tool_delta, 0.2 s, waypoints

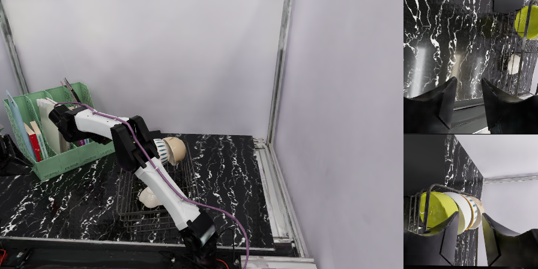R -314 516 966, 39 29 87, 44 -89 10, 36. L -570 549 780, 38 64 67, 76 -63 17, 39. Camera 732, 0 48 88, 100 0 0

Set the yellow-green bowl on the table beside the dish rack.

R489464502500497480501 L500500500500500500499
